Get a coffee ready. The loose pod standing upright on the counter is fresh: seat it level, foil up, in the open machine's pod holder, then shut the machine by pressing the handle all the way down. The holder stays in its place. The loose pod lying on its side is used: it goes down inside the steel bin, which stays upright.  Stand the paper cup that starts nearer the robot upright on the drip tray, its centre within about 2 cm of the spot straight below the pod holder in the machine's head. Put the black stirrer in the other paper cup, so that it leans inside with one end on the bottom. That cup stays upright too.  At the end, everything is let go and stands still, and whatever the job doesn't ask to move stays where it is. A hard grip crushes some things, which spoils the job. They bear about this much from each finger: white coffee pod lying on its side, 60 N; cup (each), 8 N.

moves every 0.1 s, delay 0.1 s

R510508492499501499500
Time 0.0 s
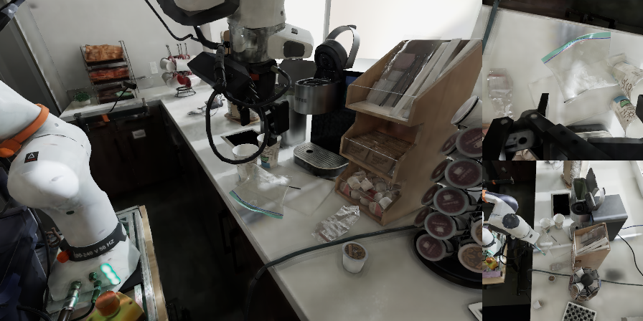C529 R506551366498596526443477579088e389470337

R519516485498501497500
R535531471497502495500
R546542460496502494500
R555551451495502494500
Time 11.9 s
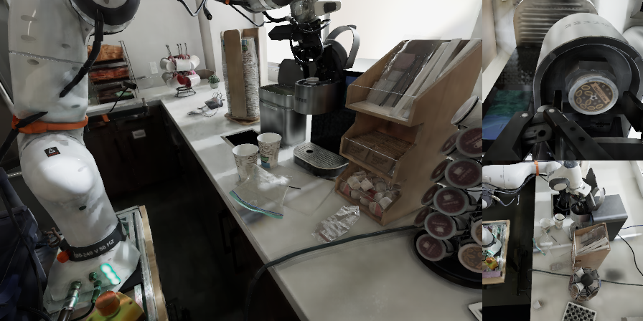C529 R557540447521597513449500586064e439480380

R495499498
R496499498
R497499499
hold
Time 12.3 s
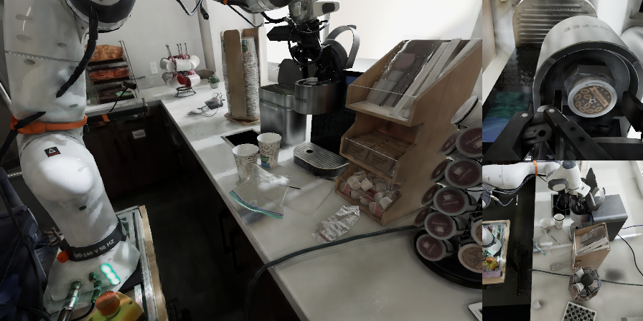C529 R556540447521597514449499586064e438479379

hold
R502501500
R503501499
R503500499
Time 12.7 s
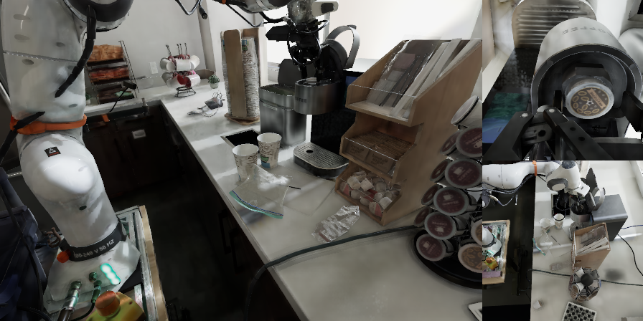C529 R556540447521597514448499586064e438479378

R503500499
R503500499
R503500499
R503500500
R502500501
R502500501
R502500501
R502500501
R502500501
R502485501
R501469501
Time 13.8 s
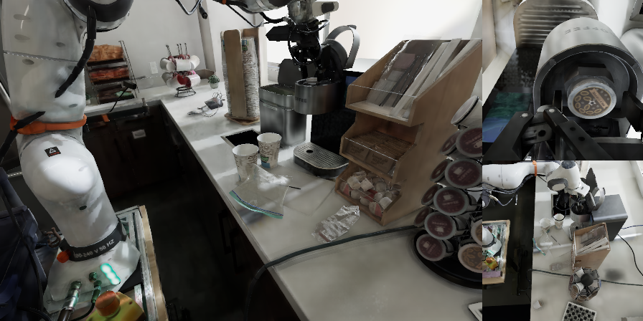C529 R556539447522597513448500586064e438479378

R497444499501500497500
R492426496502500495500
R493412496505501492472
R493404495507501490472
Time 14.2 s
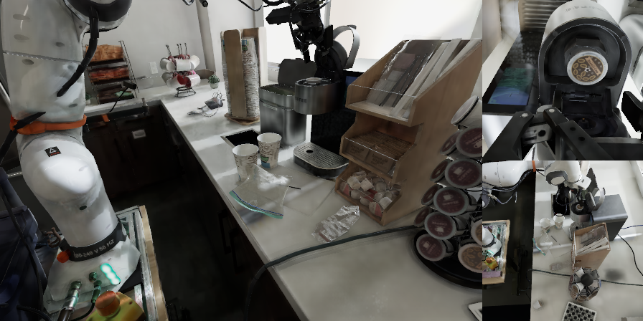C529 R558524448527595516448501585062e437479378

R507408501509502487460
R521415507509502485460
R544438520510503483460
R565457531511503481468
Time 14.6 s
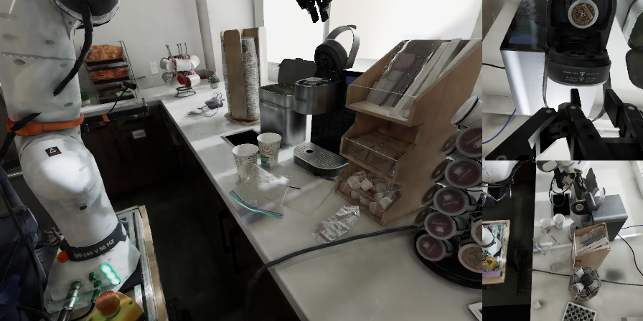C529 R561495448542588524448501585027e436478376

R581488541512502482478
R591511546512502483487
R584528543511502485500
R573535538510501486500
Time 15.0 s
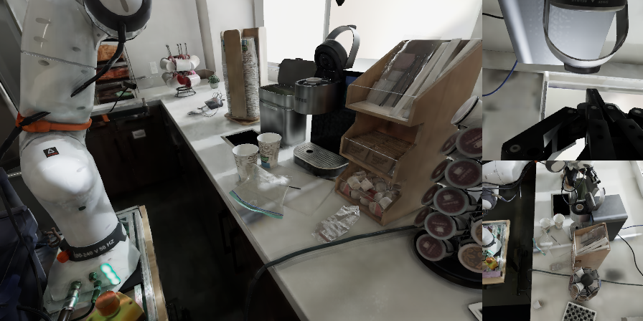C529 R580490459558575531450503586000e445486383

R550534527508501491500
R531529516507500496500
R514525506505500501500
R505522499504500504500
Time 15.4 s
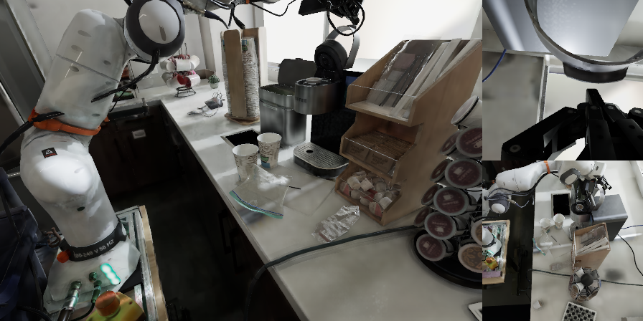C529 R595504468566568534450505587000e455497390

R501514496504500504500
R500507496504500503500
R500503496504500503500
R499501496504500502500
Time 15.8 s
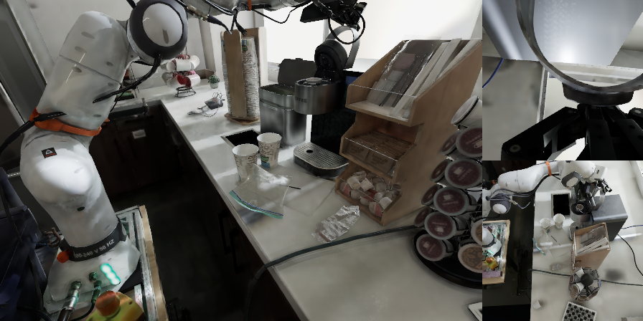C529 R596508469565568533450505587000e455498390

R499500496504500502500
R499500496504500502500
R498500496504500503500
R497499497503500502500
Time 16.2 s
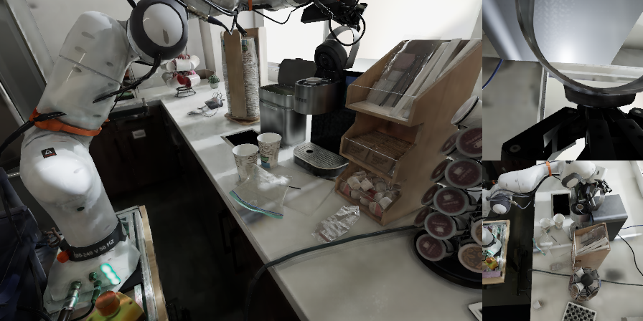C529 R596508468565568534451503587000e455498390

R497499498
R497499499
R497500500
hold
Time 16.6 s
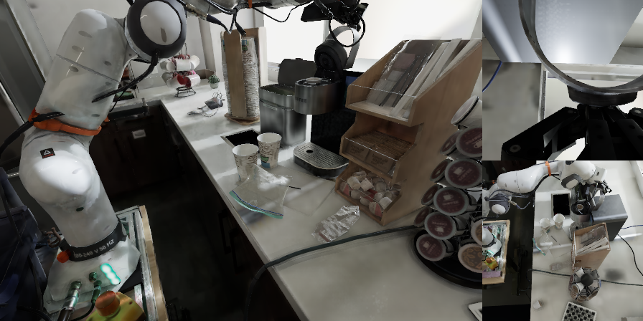C529 R596508468564568536451500587000e455497389

hold
R501502500
R501502500
R501502500
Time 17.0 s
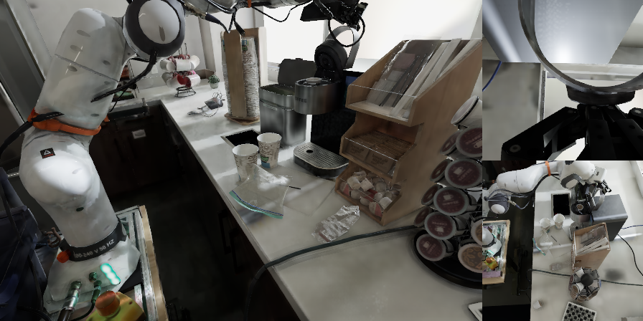C529 R596507468564568536451500587000e455496389

R501502500
R501502500
R501502500
R501502500
R501502500
R501502500
R495503497498500503500
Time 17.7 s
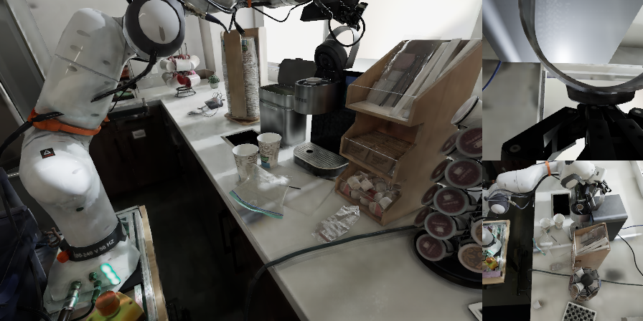C529 R596507468564568536450500587000e455496389

R489503494497500505500
R482503491496500506500
R477502487495500507500
R471499484495500509500
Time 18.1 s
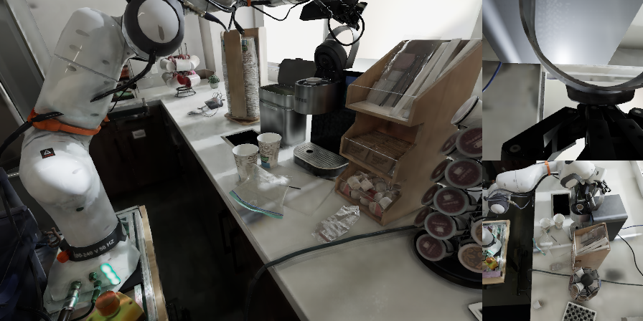C529 R594507467563569536450500587000e454496388

R467496482494500510500
R459492478493501511500
R453490474492501512500
R445492470492501512500
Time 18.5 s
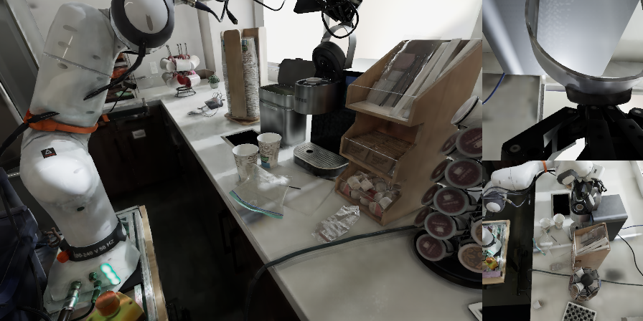C529 R587506463557575533450499586000e450491386

R439493466492501512500
R435502463493501511500
R433509461493502510500
R434520461495502508500
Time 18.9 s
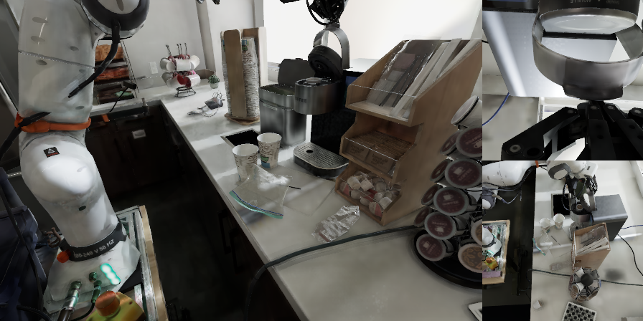C529 R573505456548583529449500586000e441482381

R435528462496503506500
R441538466498503503500
R446544470
R456545476
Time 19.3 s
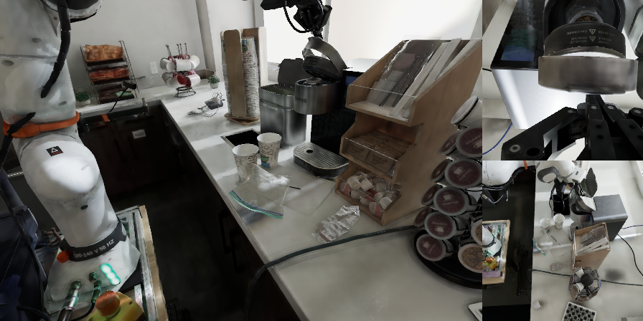C529 R558513447542587525449500586000e429473371

R463543481
R473533487
R481524492
R487517495501502498500
